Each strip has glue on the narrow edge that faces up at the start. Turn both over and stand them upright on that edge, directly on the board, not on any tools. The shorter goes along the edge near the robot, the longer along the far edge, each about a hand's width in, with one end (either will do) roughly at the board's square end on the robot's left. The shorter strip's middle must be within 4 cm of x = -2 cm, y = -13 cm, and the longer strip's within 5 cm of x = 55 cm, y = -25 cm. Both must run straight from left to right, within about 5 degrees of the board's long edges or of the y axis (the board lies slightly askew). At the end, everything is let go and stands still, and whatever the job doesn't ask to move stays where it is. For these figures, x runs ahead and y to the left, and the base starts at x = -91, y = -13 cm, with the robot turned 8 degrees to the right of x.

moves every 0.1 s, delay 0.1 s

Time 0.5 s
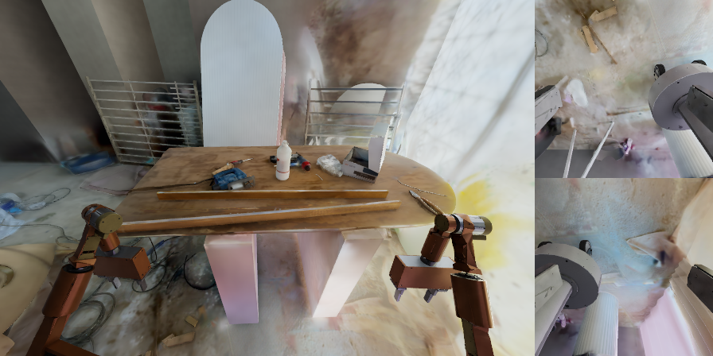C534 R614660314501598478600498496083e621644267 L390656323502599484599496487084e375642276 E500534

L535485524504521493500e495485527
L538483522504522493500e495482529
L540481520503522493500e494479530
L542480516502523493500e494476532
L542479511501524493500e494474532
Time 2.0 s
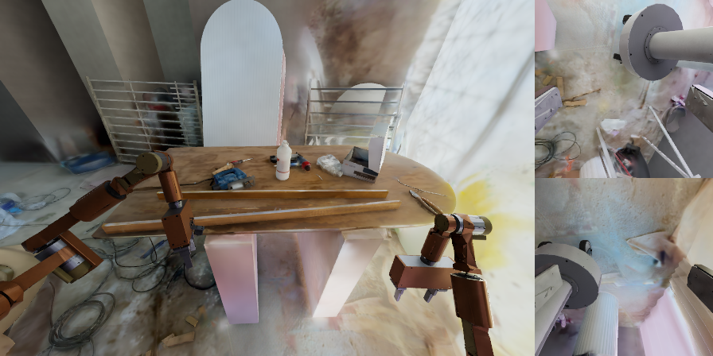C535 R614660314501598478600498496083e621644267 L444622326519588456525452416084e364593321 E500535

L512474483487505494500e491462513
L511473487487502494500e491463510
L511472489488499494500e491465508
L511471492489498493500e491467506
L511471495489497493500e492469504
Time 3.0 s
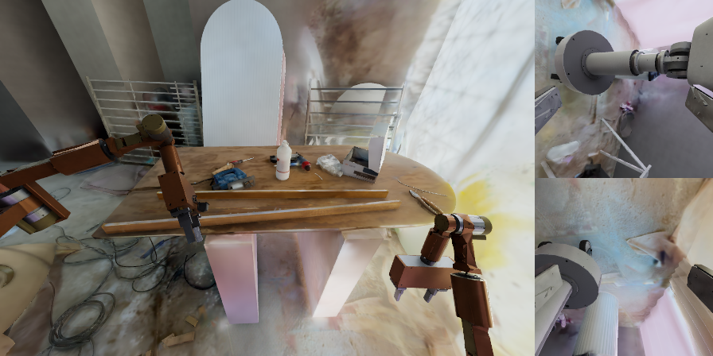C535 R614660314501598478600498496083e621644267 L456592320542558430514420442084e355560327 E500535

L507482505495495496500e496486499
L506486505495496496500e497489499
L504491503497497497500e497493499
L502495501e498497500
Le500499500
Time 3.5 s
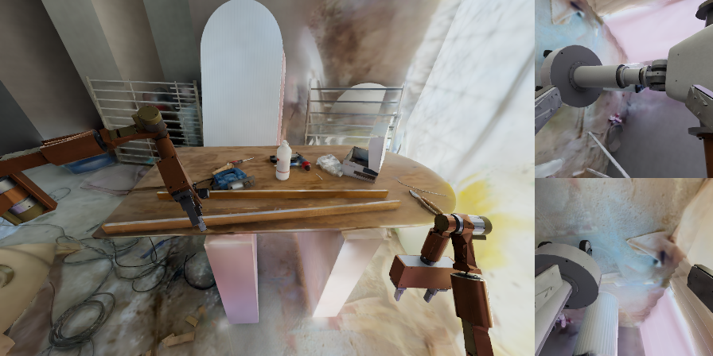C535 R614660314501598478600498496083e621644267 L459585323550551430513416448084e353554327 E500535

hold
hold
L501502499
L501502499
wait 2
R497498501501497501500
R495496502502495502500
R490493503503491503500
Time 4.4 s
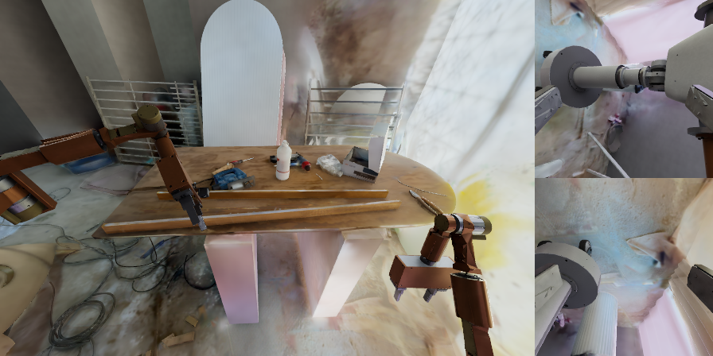C535 R613660315500598479600500499083e621644268 L459584323550551430513416448084e353553327 E500535

R486490504504487504500
R482486506505483506500
R479483508506480507500
R477483508507480507500
R477483508507479507500e504495512
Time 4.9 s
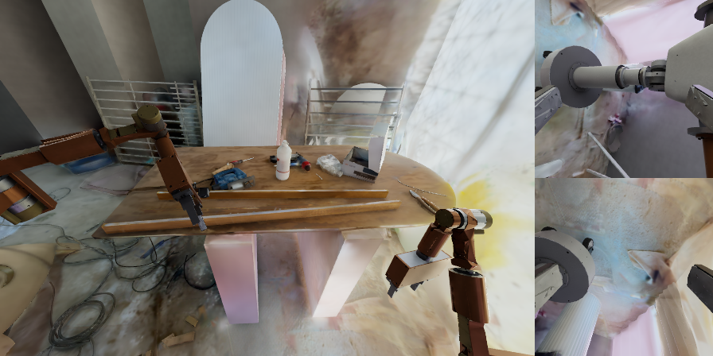C535 R604653318495599488596508528083e620643272 L459584323550551430513416448084e353553327 E500535

R475483508507479507500e504494513
R474484509507479507500
R472484510507479507500
R470484510507479507500
R468485510507479508500
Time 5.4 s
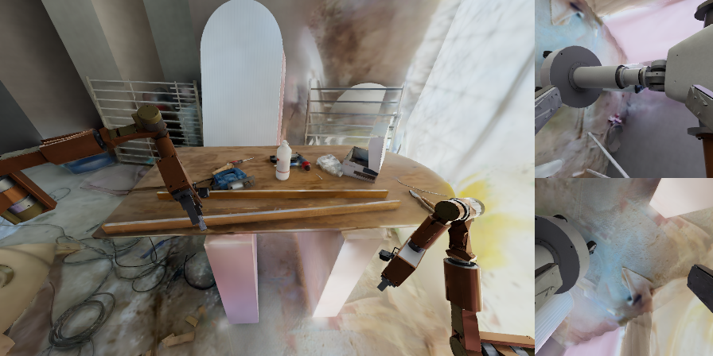C535 R588643323484599497572514568083e618639280 L459584323551551430513416448084e353553327 E500535

R466486511506479508500e497493516
R464486512506479507500e497491517
R463487512507480507500
R460487513507480507500
R458488513507479507500
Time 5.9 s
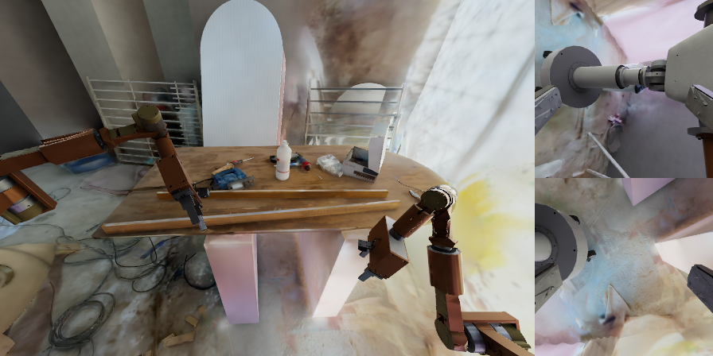C535 R571636329471596501541512590083e613636287 L459584323551551430513416448084e353553327 E500535

R458488513507479507500
R459488513506479507500
R465490511505483506500
R470491509505486506500
R479494507503490504500
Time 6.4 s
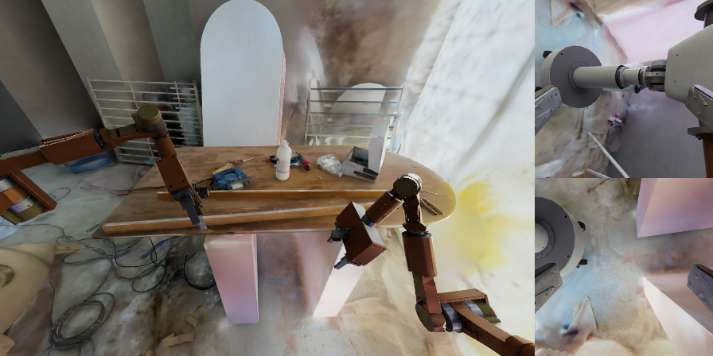C535 R548630336458591499501502600083e605632295 L459584323551551430513416448084e353553327 E500535

R486496504502493502500
R493498502501496501500
hold
hold
hold
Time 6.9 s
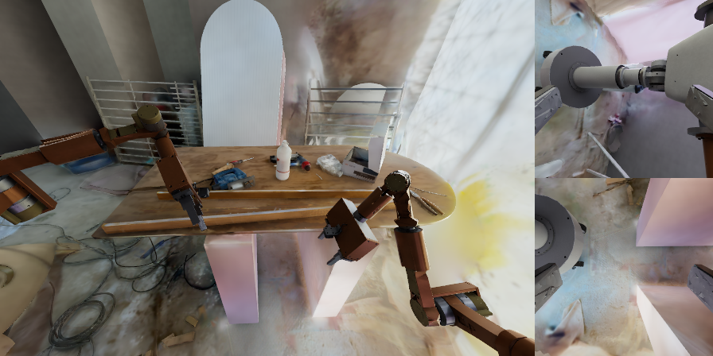C535 R544629337457590497495501600083e602631297 L459584323551551430513416448084e353553328 E500535

B505502500
B510504501
B514505502
B517507502
B518507502
B518508502
B518508502
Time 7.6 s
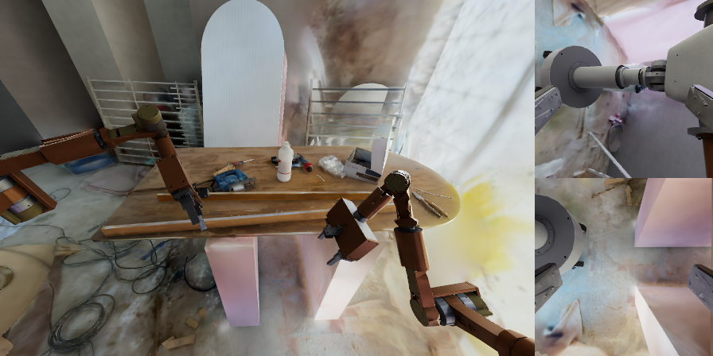C534 R540629337457590498496501600083e598631296 L454585324550551430513416448084e348554328 E500535

B518508502
B518508502
B518508503
B518508503
B518508502
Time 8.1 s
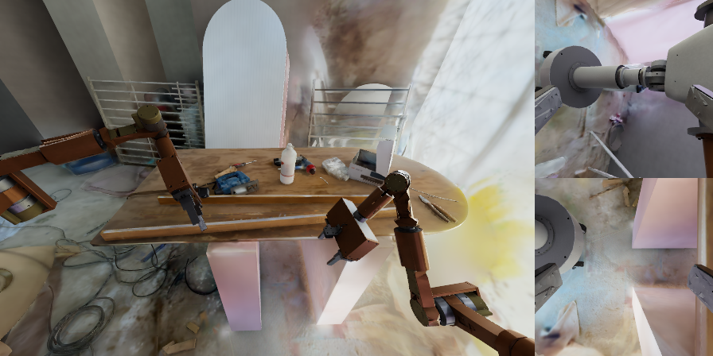C535 R543634338457590497495501600083e601636298 L458590324551551430513416448084e352559328 E500535

B518507502
B518507502
B518507502
B518508503
B518508503
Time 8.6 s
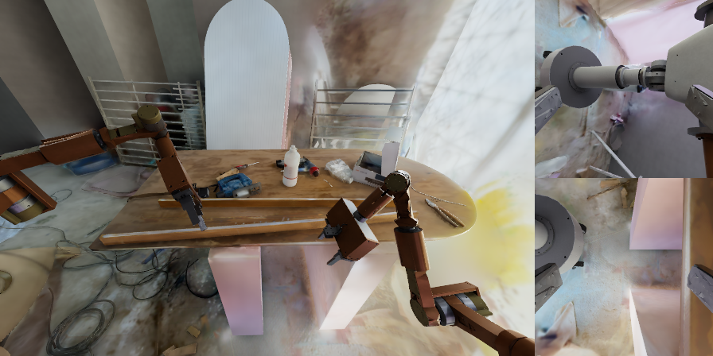C535 R545630338457590498496501600083e603632297 L460586325550551430513416448084e354555331 E500535

B518508502
B518508502
B518508503
B518508503
B518507502
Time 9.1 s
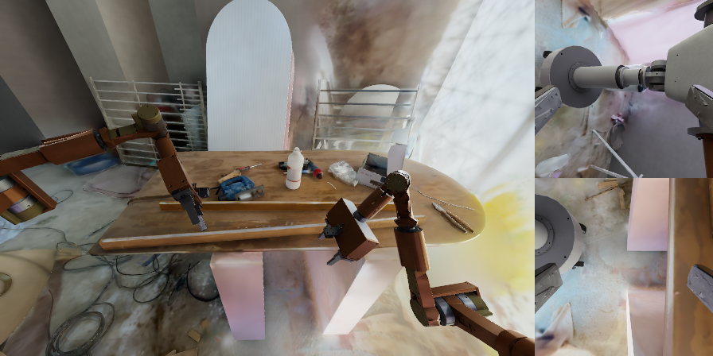C534 R546632337457590497495501600083e605634297 L461588323551551430513416448084e355557326 E500535

B518507502
B518507502
B518508503
B518508503
B518508503
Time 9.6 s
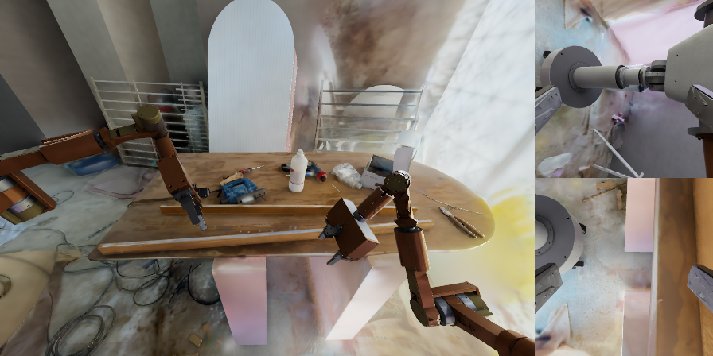C535 R547630337457590497494501600083e605632297 L461586322551551431514416448084e356555325 E500535

B518508502
B518508502
B518508502
B518507502
B518507502
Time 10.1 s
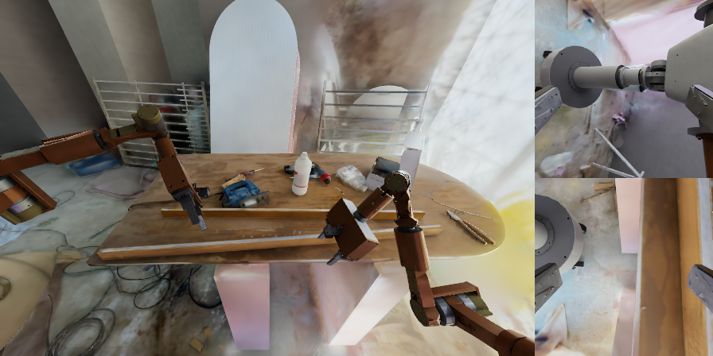C534 R545630340457590497494501600083e603631301 L459585326551551431514416448084e354554329 E500535

B518507502
B518508503
B518508503
B518508503
B518508502
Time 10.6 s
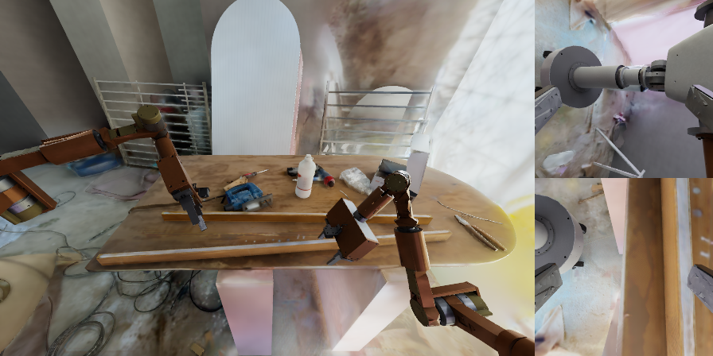C535 R544633338457590497495501600083e603634298 L459588324551551430513416448084e353557328 E500535

B518508502
B518508502
B518507502
B518507503
B518507503
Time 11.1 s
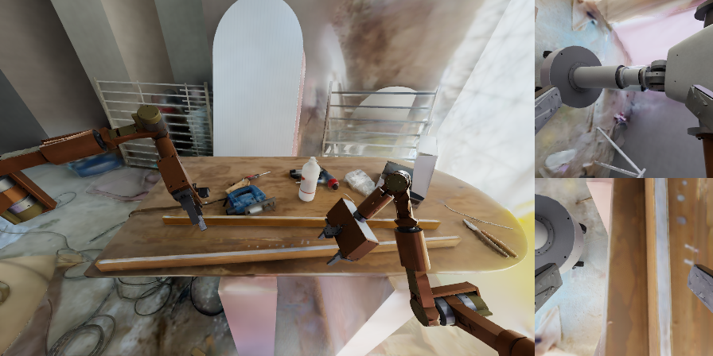C534 R544630339457590497495501600083e602632299 L458585325551551430513416448084e353554329 E500535

B518508502
B518508502
B519508502
B519508503
B519508503
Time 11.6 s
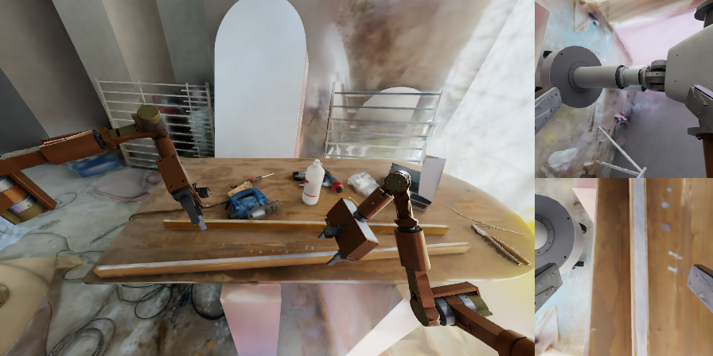C534 R547629337457590497494501600083e605631297 L462585323551551431514416448084e356554326 E500535

B518508503
B513506502
B509504501
hold
hold
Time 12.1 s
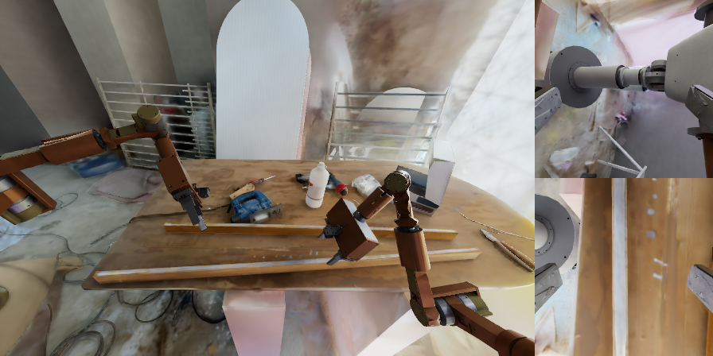C535 R545631338457590497494501600083e604633298 L460586324551551431514416448084e355555326 E500535

hold
hold
hold
R495506499500500500490
R491511497500500500490
R485518496500499500477
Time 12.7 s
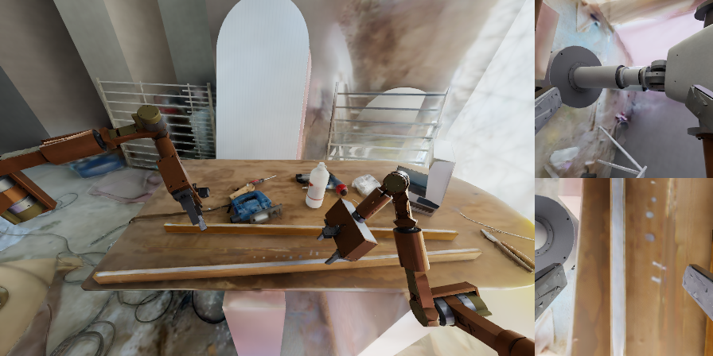C535 R543632337456590497494500600075e603634296 L460586323551551431514416448084e355555326 E500535

R482527495500499500479
R488528496500500500488
R495527497500500500492e498513480
R499523498500500500495e498511483
R500519499
